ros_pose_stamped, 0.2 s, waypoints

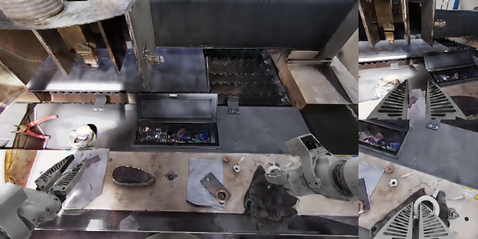R 461 -321 62, 31 10 -95, 30 -96 0, 12. L 478 285 121, 92 -21 -34, -22 -98 0, 39. Camera 279 -31 616, 59 1 -81, 2 -100 0
right_pose: {position: {x: 0.4610, y: -0.3208, z: 0.0616}, orientation: {x: -0.975, y: -0.148, z: -0.162, w: 0.026}}
right_gripper: {position: 0.0121}
left_pose: {position: {x: 0.4777, y: 0.2852, z: 0.1209}, orientation: {x: 0.815, y: -0.091, z: 0.569, w: 0.064}}
left_gripper: {position: 0.0390}

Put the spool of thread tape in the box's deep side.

right_pose: {position: {x: 0.4661, y: -0.3211, z: 0.0721}, orientation: {x: -0.974, y: -0.146, z: -0.171, w: 0.025}}
right_gripper: {position: 0.0057}
left_pose: {position: {x: 0.4779, y: 0.2852, z: 0.1211}, orientation: {x: 0.815, y: -0.092, z: 0.569, w: 0.064}}
left_gripper: {position: 0.0395}
